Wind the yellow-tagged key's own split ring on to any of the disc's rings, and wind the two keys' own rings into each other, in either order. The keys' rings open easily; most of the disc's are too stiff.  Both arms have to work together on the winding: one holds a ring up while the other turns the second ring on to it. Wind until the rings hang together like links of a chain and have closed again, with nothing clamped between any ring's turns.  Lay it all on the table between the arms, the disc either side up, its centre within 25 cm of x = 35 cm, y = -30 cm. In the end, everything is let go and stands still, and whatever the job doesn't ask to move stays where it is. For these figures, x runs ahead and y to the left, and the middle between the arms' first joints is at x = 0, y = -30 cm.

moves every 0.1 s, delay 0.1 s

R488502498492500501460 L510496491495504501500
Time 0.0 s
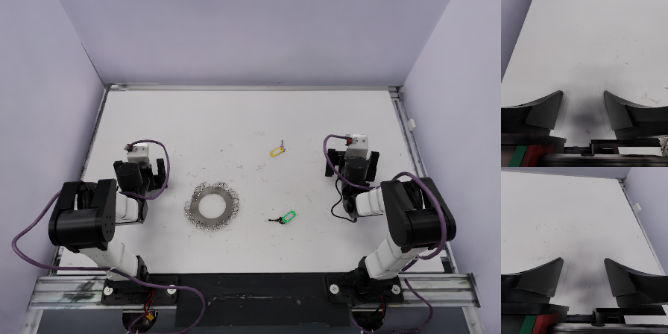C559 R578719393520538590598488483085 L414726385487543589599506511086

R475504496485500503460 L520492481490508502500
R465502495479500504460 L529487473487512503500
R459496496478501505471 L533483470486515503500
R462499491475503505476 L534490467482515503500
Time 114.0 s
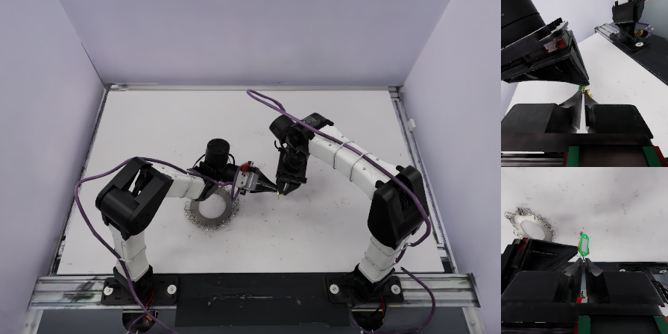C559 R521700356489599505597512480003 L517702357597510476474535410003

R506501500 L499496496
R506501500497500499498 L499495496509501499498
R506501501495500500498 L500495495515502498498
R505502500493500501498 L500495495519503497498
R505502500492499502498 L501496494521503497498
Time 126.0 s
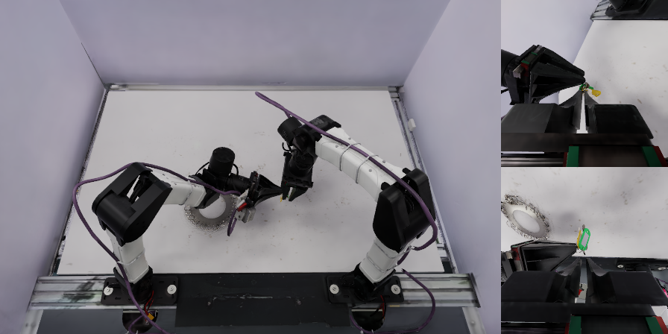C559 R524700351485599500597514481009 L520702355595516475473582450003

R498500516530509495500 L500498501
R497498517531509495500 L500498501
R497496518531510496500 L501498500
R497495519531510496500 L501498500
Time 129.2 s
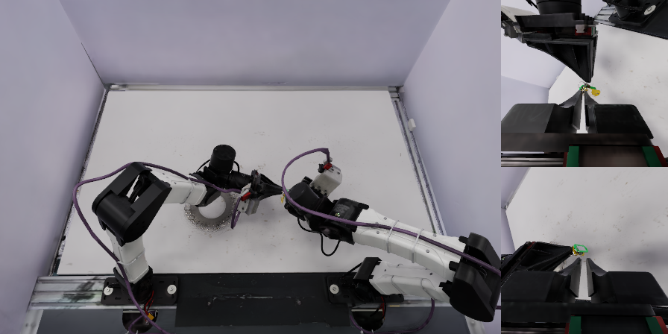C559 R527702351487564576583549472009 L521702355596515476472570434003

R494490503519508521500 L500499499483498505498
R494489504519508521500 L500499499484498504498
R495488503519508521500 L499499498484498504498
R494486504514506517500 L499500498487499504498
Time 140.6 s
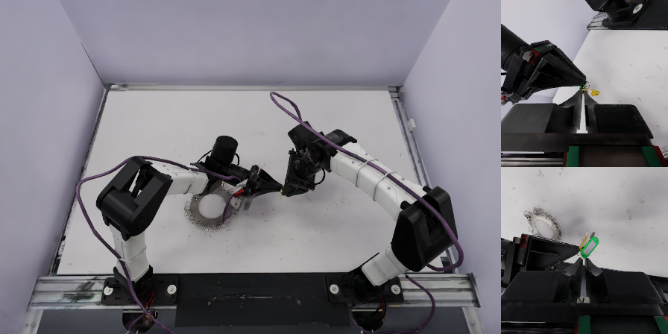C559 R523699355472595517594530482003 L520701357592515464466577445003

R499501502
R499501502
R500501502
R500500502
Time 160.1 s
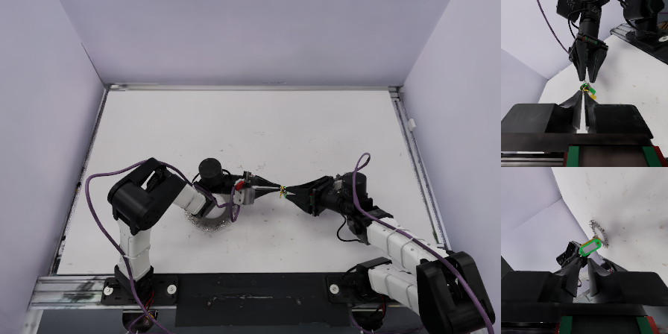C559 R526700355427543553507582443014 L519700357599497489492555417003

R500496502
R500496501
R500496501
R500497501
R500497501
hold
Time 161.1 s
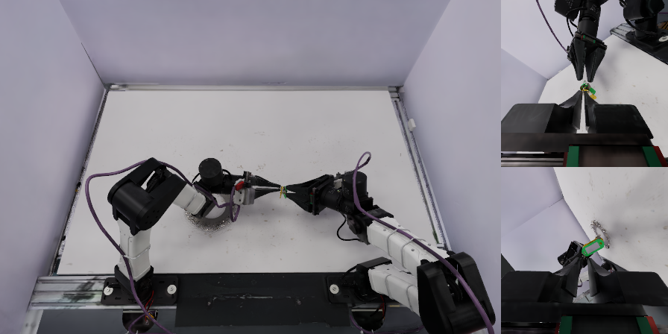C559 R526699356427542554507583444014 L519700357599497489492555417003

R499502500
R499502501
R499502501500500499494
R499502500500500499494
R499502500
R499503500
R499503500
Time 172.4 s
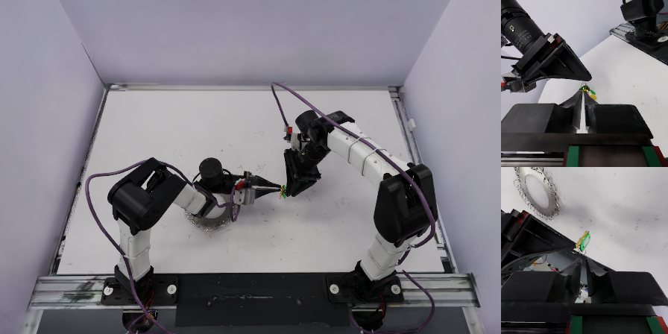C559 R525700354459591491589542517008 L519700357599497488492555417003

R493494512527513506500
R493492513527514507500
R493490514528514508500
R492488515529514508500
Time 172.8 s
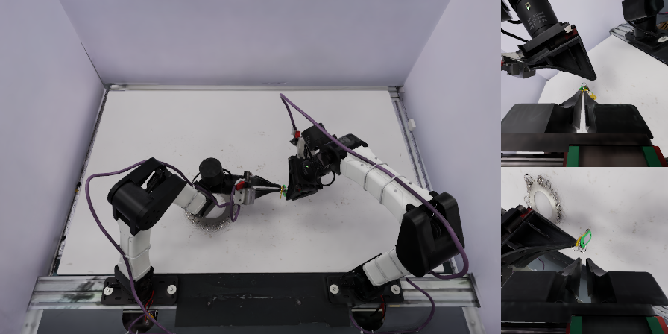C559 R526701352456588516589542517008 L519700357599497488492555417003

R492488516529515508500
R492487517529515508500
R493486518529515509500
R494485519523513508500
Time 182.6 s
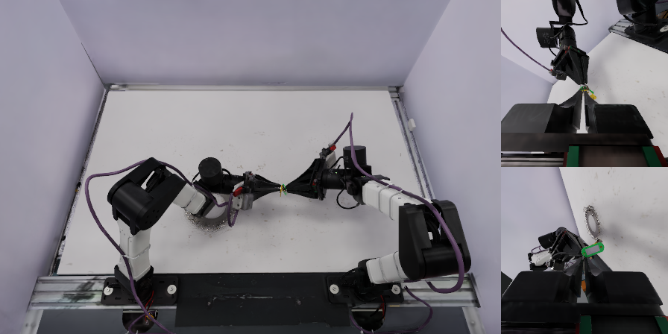C559 R525700359412542525536590476002 L519700357599498485490566425003

R502501499514503478499 L502504502510508503498
R502500499514503478499 L502503502510507503498
R502500499514504478499 L502502503510507503498
R502500499514504478499 L502501503510507503498
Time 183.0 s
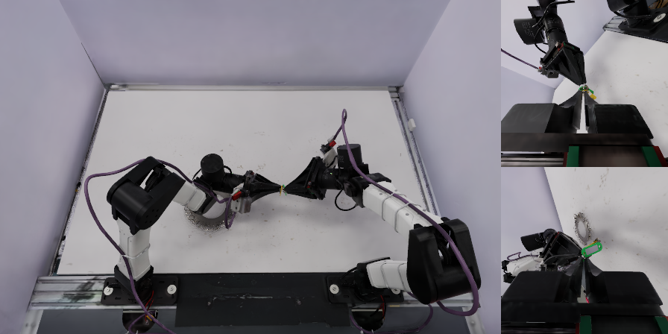C559 R525700358426558534557581486002 L519701356597502477483574434003

R502498500515504479499 L502500504511507503498
R502496501515503479499 L502498504511506502498
R502496501515503480499 L501497505511506502498
R502496500515503480499 L501496505511506502498
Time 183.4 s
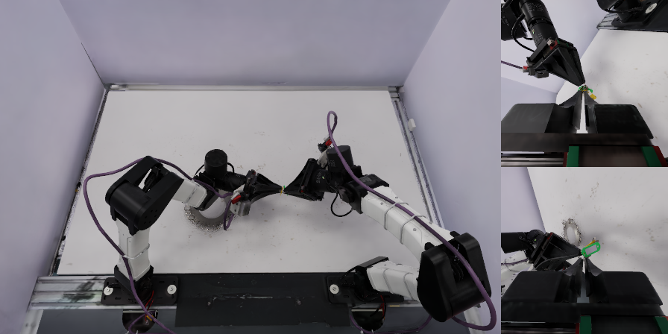C559 R525700357441568544573568493002 L519702356596506471478580443003

R501496500515503480499 L501496505512506502498
R501495501515503479499 L501495505512506502498
R501495501515503479499 L500495506513506501498
R501495501515503479499 L500494506513505501498
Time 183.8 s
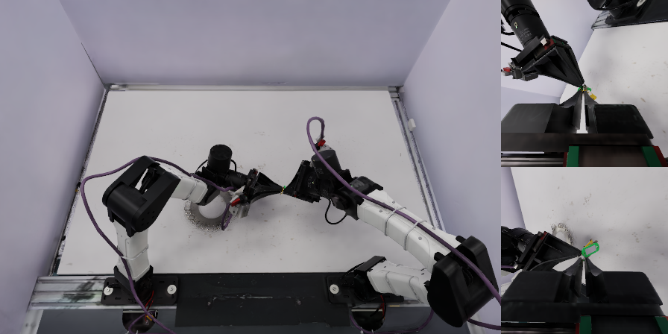C559 R524700356456572554585553498002 L520702356594510466474584452003

R501495501515504480499 L500494505513505501498
R502494505512504486499 L501493502509504501498
R502495507508503492499 L500494504505502501498
R502496507504502497499 L500495504
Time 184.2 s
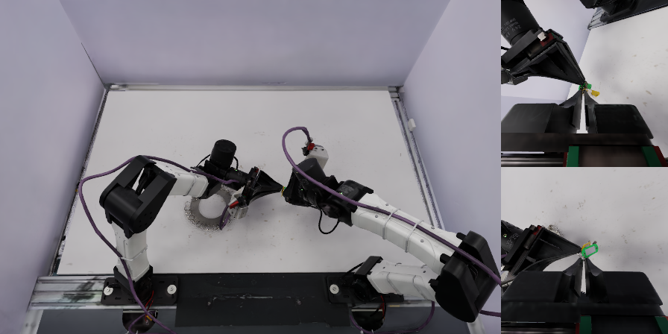C559 R524700355470572562593537502002 L520702357592514463472589463003

R501497506503501499499 L500495504
R501496506503501499499 L500495504
R501496506503501499499 L500495504
R501497506503501499499 L500495503
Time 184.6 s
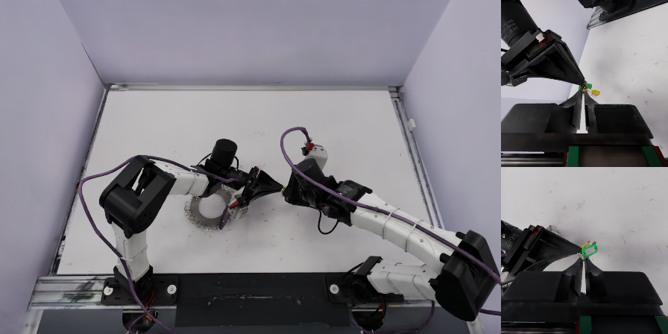C559 R524700355471572563593536502002 L520702357592515463472589465003

R500498504 L499496502
R500499503 L499497501
R500499503 L499498501
R500499502 L499498500
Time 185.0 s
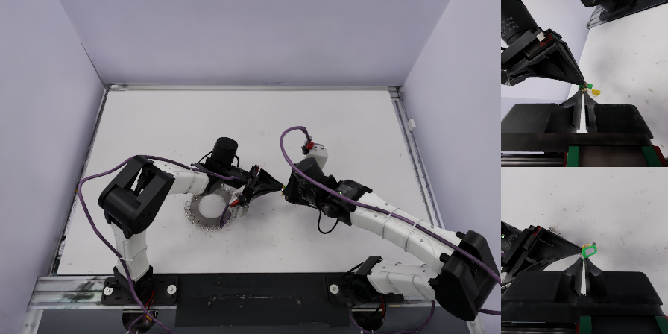C559 R524699356472572564594535502002 L520701358592515463471589464003

hold
hold
hold
hold
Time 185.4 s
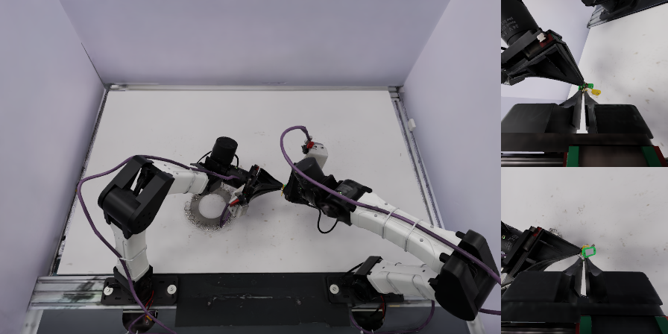C559 R524699357472571565594535502002 L520701358592515463471589464003

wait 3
R500501500493497499499 L500499500
R500501500486495499499 L500498500
R500502500480493499499 L501497500
R500503497476491500499 L502497499
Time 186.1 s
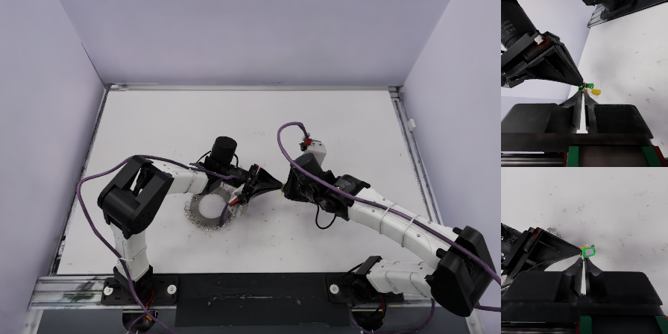C559 R523698358472576559594534502002 L519701359592515464472589464003

R501505493474489500499 L503498498
R502505491473489500499 L503498498
R502505490472489500499 L502498497
R503505488471489500499 L503498496
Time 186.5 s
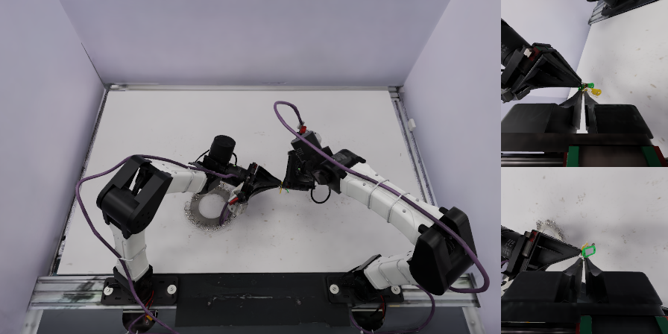C559 R523698360469585542594533502002 L519701360593516466472589464003

R503505487470488500499 L503498495
R503505487470489500499 L503497495
R503504486477491501499 L503497495
R504503485484495501499 L503497496500503499498
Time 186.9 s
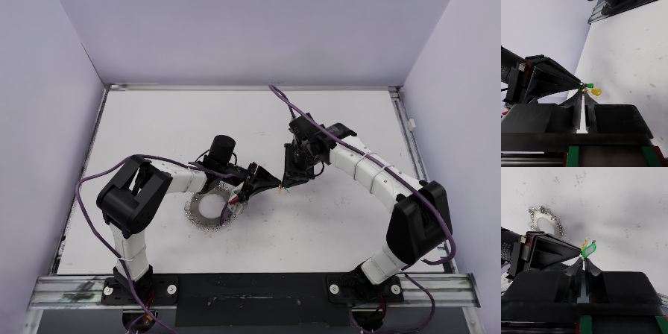C559 R522698361468593517595532503002 L519701360593516466471588463003

R504502486490497502499 L503496496501503499498
R504501487492499502499 L503495497502503498498
R504501489493500502499 L502496499502502498498
R503501490493500502499 L501496499502501498498
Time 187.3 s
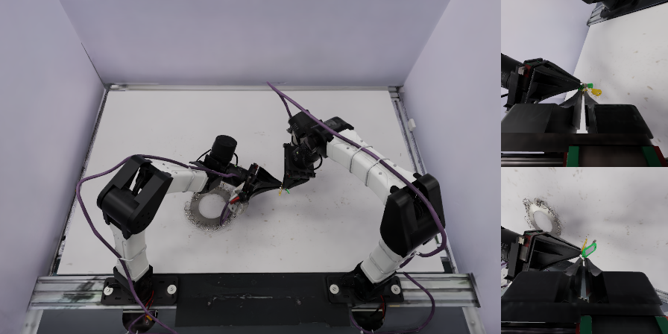C559 R523699360468594511595532504002 L519701359592516464470587462003

R503501491494500501499 L501496500503501498498
R502502493496500500499 L501497502503500498498
R502502495 L500497503503500499498
R501502496 L500498504
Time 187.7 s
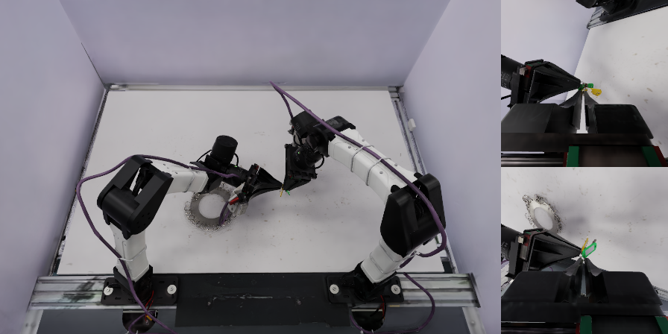C559 R523698359466594507594534502002 L520700358592515463470588463003

R501502497 L500499504
R501502497 L500499503
R502502498 L500499503
R502502498 L500499503
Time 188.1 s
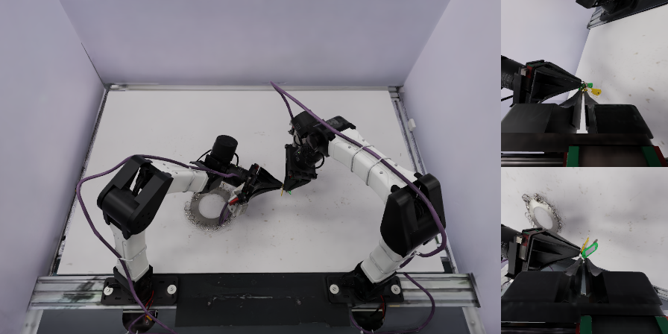C559 R523698358466594507594534502002 L520700358591515463470589464003

R502502498 L500499503
R502502498 L500500503
R502502498 L500500502
R502502498
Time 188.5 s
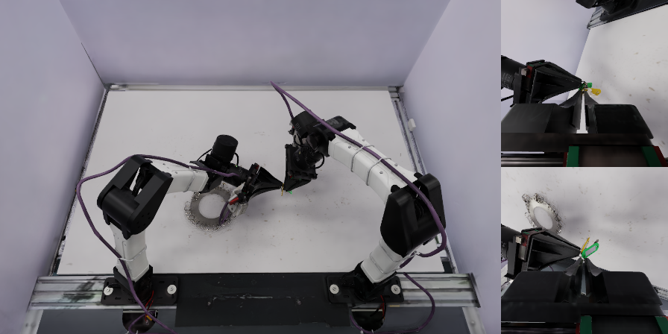C559 R523698358466594507594534502002 L520700358591515463470588464003

R502502498
R501502498
R501502498
R501502499
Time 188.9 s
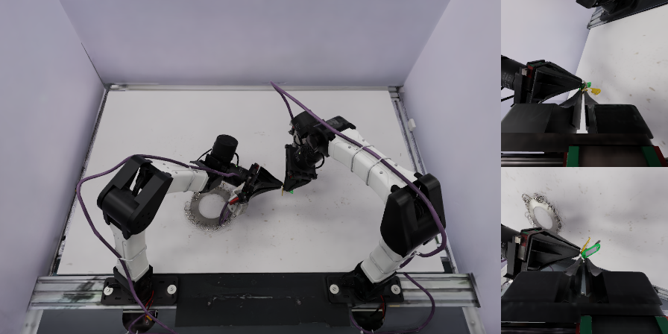C559 R523699358466594507594534502002 L520700358591515463470589464003

hold
hold
hold
hold
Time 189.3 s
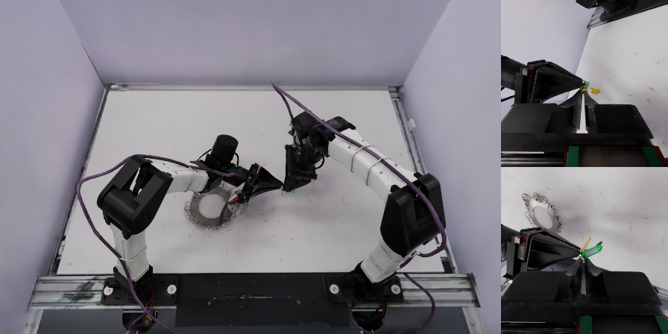C559 R523699358465594506594534502002 L520700358591515463470589464003

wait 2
R501500500499503498499 L499501501499498499498
R501500500498506496499 L499502501499496499498
R501500501497509494499 L499503501499495498498
R501500501497511492499 L499504500499495498498
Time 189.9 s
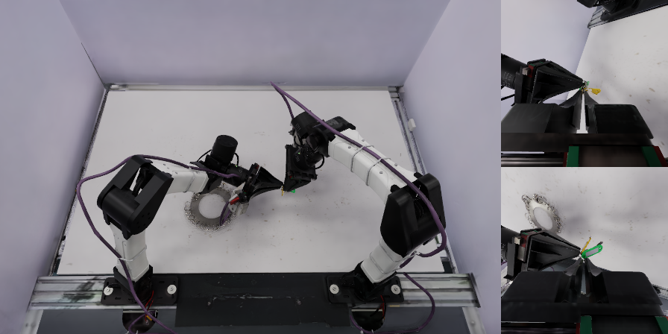C559 R523699358466594507594534499002 L520700358592515464471588463003

R500501500497511490499 L499504501498494499498
R500502501497511489499 L499504500497494499498
R500502501496511489499 L499505501497494499498
R501502501496512489499 L499505502497493499498
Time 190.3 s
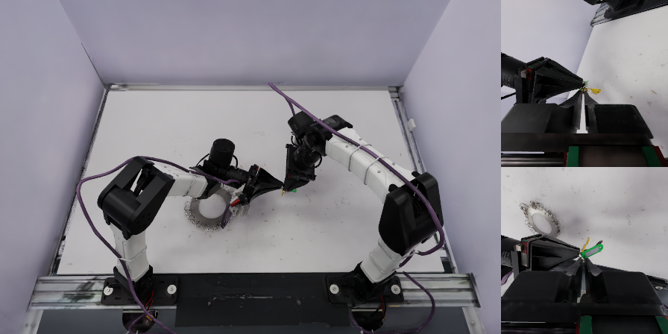C559 R523699358473596506595528488002 L520700358594513468475588461003

R501502501497509491499 L500505503498494500498
R502502500498506493499 L500505502499496500498
R502502500499504494499 L499505503499497500498
R501502501500502495499 L499505503
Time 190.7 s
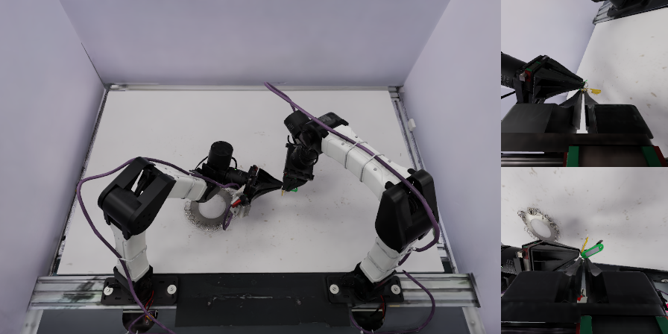C559 R523699358477597506595524481002 L520700358595512470476588459003

R500502502500501496499 L499505502
R500502502500501496499 L499505501
R499502501500500496499 L499504501
R500501501500500497499 L499504501
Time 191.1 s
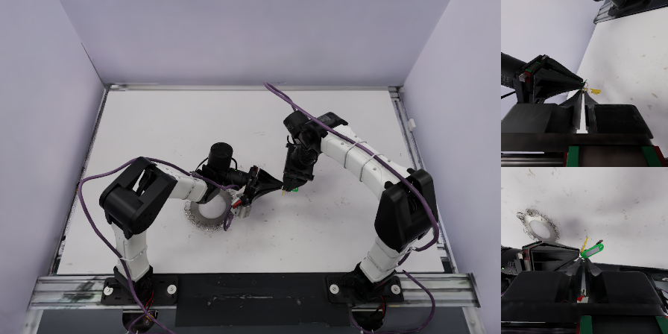C559 R524699358479598506596522480002 L520700358595511471477588459003

L499503500
L499502500
L499502500
L499502499
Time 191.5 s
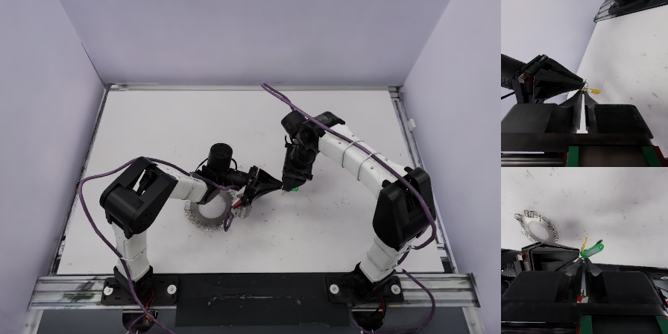C559 R523699359481598506596520480002 L520701359595511471477588459003

L499502499
L499502499
L499502499
L499502499
L499502499
L499502499
L499502499
L499502499
L499502499
L499502500
L499502499
L499502499
L499502499
R500500500498499500499 L500502499505501500498
R500500500495498501499 L500501499511503499498
R500500501493497501499 L500501499516504498498
R500500501492495502499 L500501499519505497498
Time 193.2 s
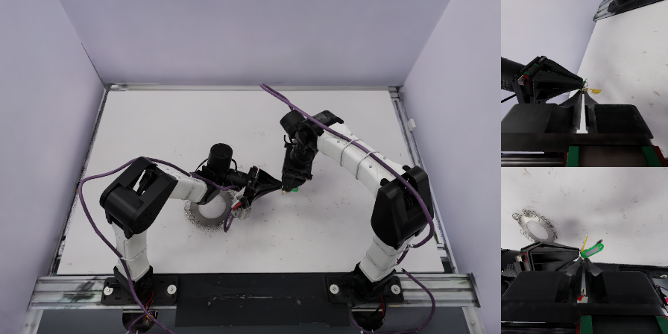C559 R523700358483598502596518480002 L520701359595512471478591466003

R499499500492495503499 L501499499520505496498
R499498500492495504499 L501498499521506496498
R499498499491495505499 L501498499522506496498
R499498500491495505499 L501498499522507496498
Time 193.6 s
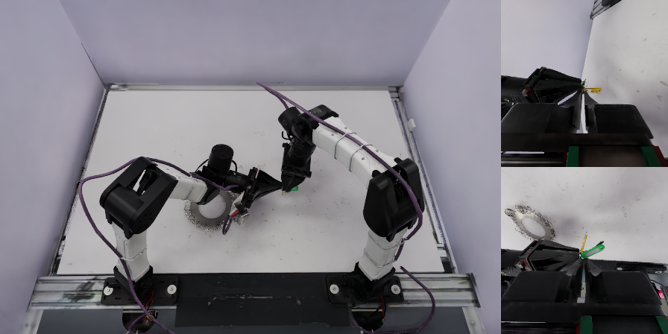C559 R523700359483598494597516483002 L520702359594515470480597484003

R499497500494496504499 L501497499516506497498
R499496500497497504499 L502496500510504498498
R500495501499498504499 L502495501505503498498
R500495501500499504499 L502494501502503499498
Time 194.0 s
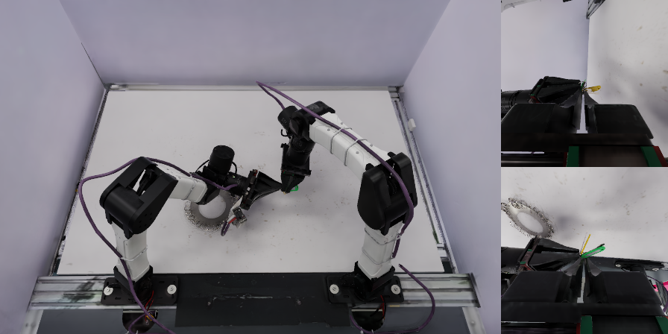C559 R523701358482598488597516485002 L520702358594517470482598498003

R500495502500499504499 L502494501
R500495502500499503499 L502495501
R499496501 L502496501
R499497501 L501497500
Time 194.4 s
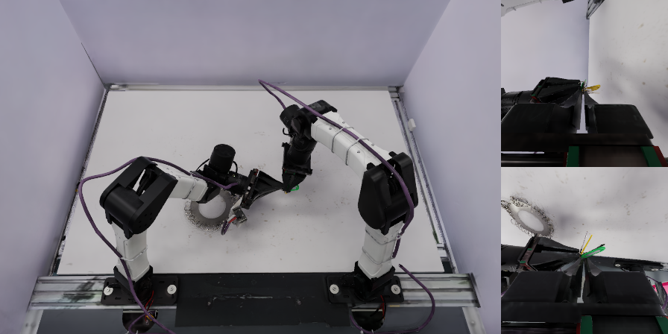C559 R523700358480597487597518485002 L520701358594517469482598500003

R498499500
R498499501
R498499501
R498499501
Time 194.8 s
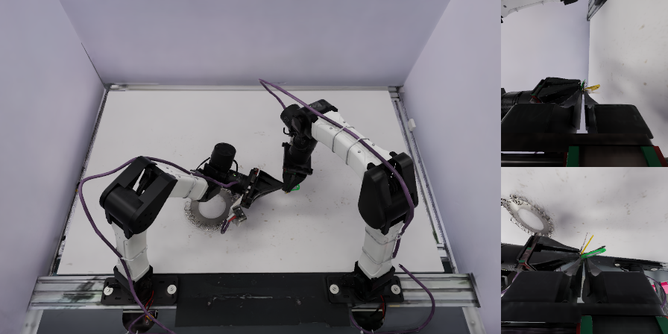C559 R523700358480597486597518486002 L520701358593517468482598499003

R498499501
R498499502
R498500502
R499500502
R499499502
R499499502
R498500502
R499500502
R499499502
hold
L501500500
L502501500
L502502500
R500499500501500500514 L502502500
R500499500501501500510 L502502500
R500500500501501500509 L502502499
L501504498
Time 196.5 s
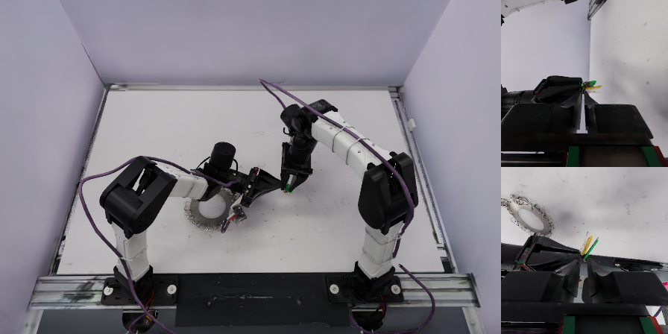C559 R523700358480597486597518486012 L521700359593516468484599501003

L501506497
L500506497
R500497501 L500507497
R501493501 L499507498497499501498
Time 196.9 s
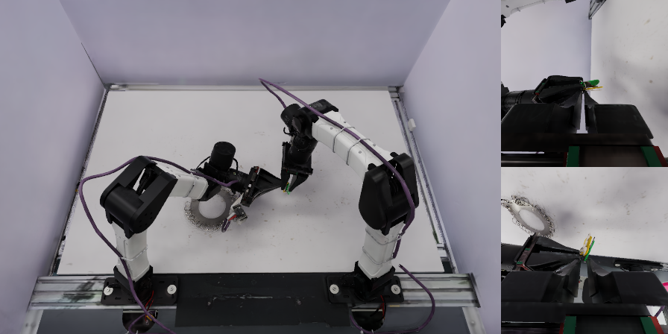C559 R523699358479597487597519485012 L521700359593516468484599501003

R502489501 L499506498
R503486501 L498505498
R502484501 L498505498
R504484500 L498505498
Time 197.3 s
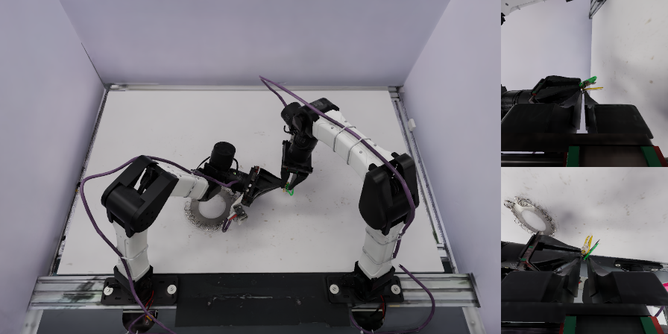C559 R523698359479597489597519485012 L521700359594515468484599500003

R504485498 L499504498
R505485497 L499502499
R505486497
R505490497
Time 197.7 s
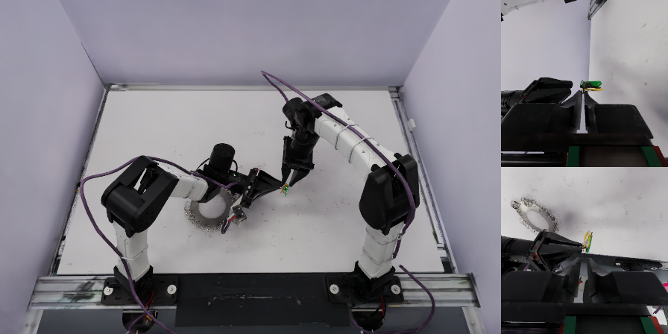C559 R524695360478597490597520484012 L520701359594515468483599498003

R504492497
R503495496498498499500
R503496496498498499500
R502496497
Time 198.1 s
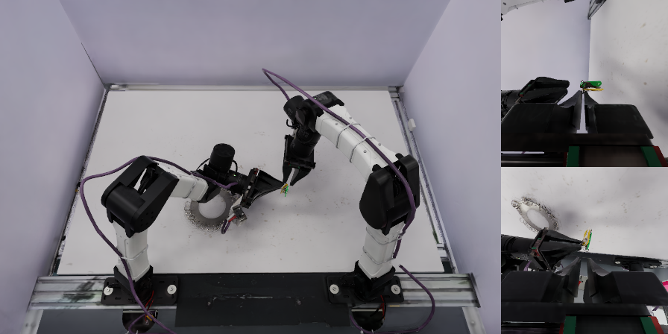C559 R524693360479597489597520484012 L520701359594516469483599498003

R502496497
R502497498
R502500498
R501501498
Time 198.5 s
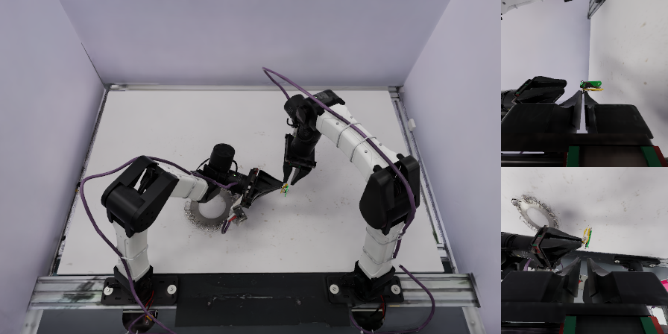C559 R525692359479597488597519485012 L520701359594516469483599498003

hold
R500502501
R499502501
R499503501
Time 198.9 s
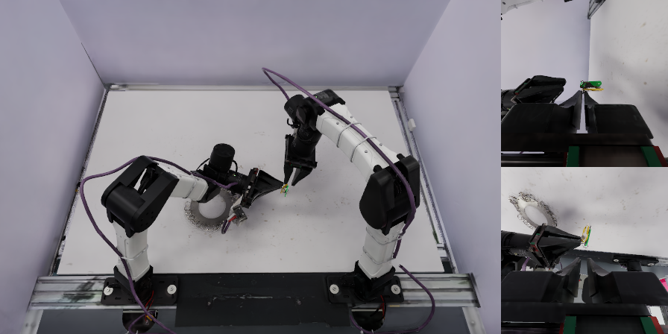C559 R525692359479597488597519486012 L520701359594516469483599498003

R499502501
R499503501
R499503501
R499502501
R499502501
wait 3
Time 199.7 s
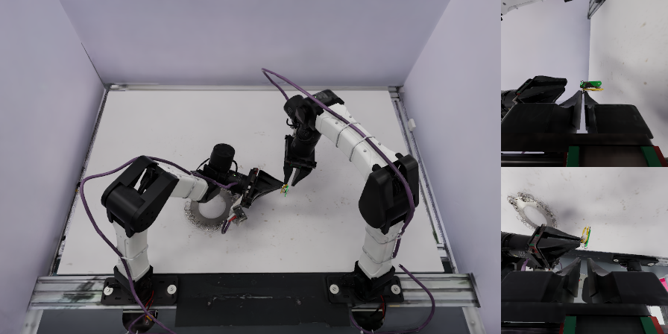C559 R525692359480597487597518486012 L520701359594516469483599498003

hold
L493499502495498505498
L486498504489495510498
R500499500 L478497507484492514498
L474493509482490516498
L470492512483488516498
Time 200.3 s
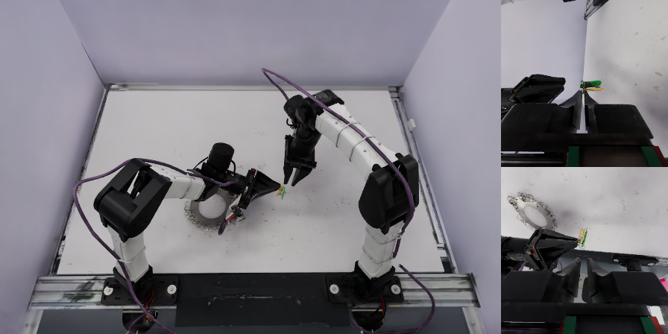C559 R525692359480597487597518486012 L516701358593521471474596487003

R500499500500501501500 L469494511484487517498
L466495508486486516498
L465495506487485516498
R499499500501502501500 L463491506488483515498
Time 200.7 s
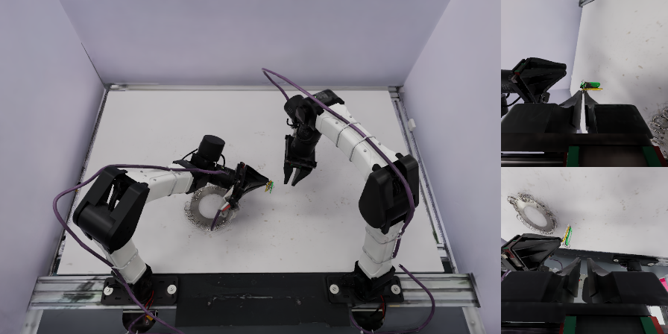C559 R525692359480597487597518485012 L509699361593531478464590474003

R498499500 L462489506489482515498
R496499500502503502500 L460487505487480514498
R494499500502504503500 L459487505486478514498
R491499499502505504500 L459486505484476513498
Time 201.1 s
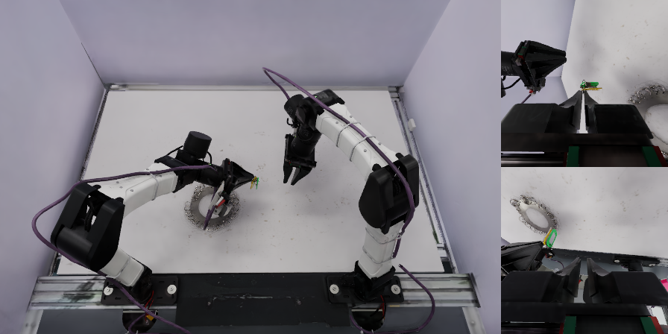C559 R524693360479597489597519483012 L496694362590542493459582460003

R490498499503506504500 L459484504483475512498
R487496499504507505500 L461483504482474510498
R485494498505508506500 L461483503481474509498
R483493497505507506500 L463484502479475507498
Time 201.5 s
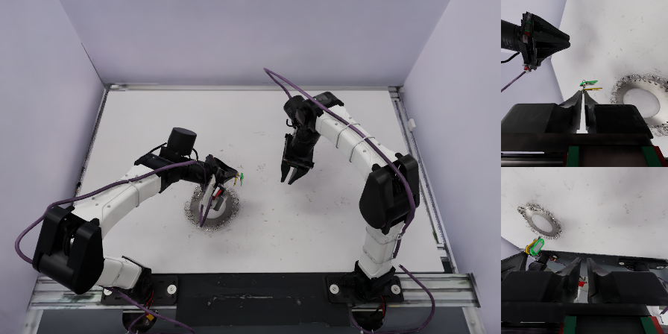C559 R523694362477597491595521478012 L487690363586550506461573444003

R481493496505507507500 L465485501478475506498
R481494497505506507500 L467486499477475504498
R482495497504506506500 L470486496477476503498
R481496497505506506500 L472486494477476501498
